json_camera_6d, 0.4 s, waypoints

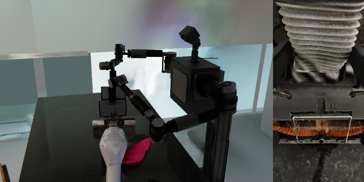R -140 132 1747, 3 100 0, -100 3 -9, 82. L -134 194 1640, -1 80 59, -100 4 -8, 47. Base. Head 0 40. Camera 812, 0 -94 -34
{"right": {"position": [-0.140, 0.132, 1.747], "rotation": [0.087, -0.004, -0.996, -0.996, 0.031, -0.087], "gripper": 0.082}, "left": {"position": [-0.134, 0.194, 1.640], "rotation": [0.084, 0.594, -0.800, -0.996, 0.038, -0.076], "gripper": 0.047}, "base": [0.000, 0.000, 0.000], "head": [0.000, 0.698]}

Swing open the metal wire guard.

{"right": {"position": [-0.144, 0.142, 1.748], "rotation": [0.086, -0.003, -0.996, -0.996, 0.023, -0.086], "gripper": 0.082}, "left": {"position": [-0.137, 0.194, 1.639], "rotation": [0.088, 0.595, -0.799, -0.996, 0.037, -0.082], "gripper": 0.036}, "base": [0.000, 0.000, 0.000], "head": [0.000, 0.698]}
